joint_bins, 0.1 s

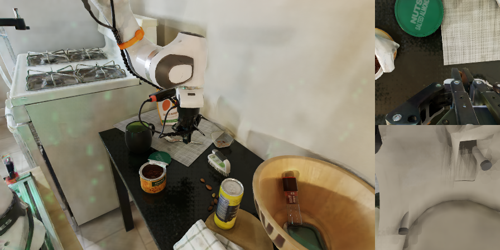R joints 0 14 -3 -134 2 149 80, 520 -22 111, 0 1 -100, 99 11 0, 9. Camera 124 -424 537, 59 60 -54, 73 -68 5

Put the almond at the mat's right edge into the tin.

128 125 128 123 128 130 128 0
